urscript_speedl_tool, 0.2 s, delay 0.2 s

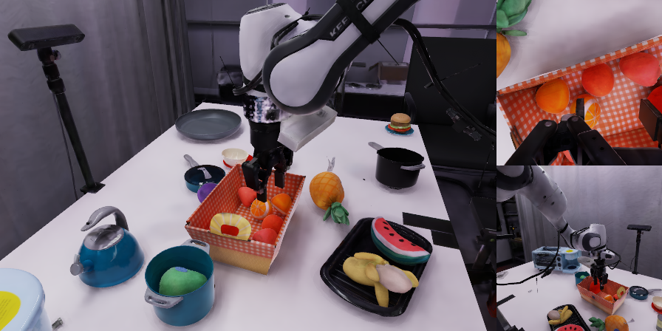R 47 388 569, 7 100 2, -63 6 -77, 58. Camera 511, 0 50 87, 100 0 0

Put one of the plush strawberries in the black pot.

speedl(in_tool([0.001, -0.001, 0.003, 0.00, 0.00, 0.00]), a=5)
rq_move(86)
